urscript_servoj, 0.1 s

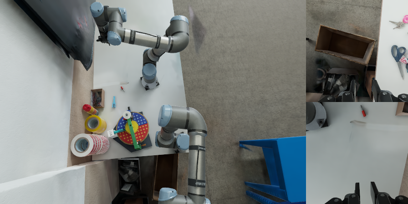R joints -116 -62 -101 -107 90 -105, 195 -546 391, 0 1 -100, 98 -19 0, 20. L joints -32 -76 -97 -95 96 -108, 296 592 372, -7 9 -99, 23 97 8, 29. Camera 219 244 1429, -11 -24 -96, -91 42 0
servoj([-2.0192, -1.0879, -1.7644, -1.8595, 1.5740, -1.8351]) # right
rq_move(196) # right
servoj([-0.5504, -1.3299, -1.6892, -1.6495, 1.6780, -1.8889]) # left
rq_move(170) # left

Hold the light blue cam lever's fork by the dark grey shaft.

servoj([-0.6105, -1.3200, -1.7064, -1.6455, 1.6849, -1.8889]) # left
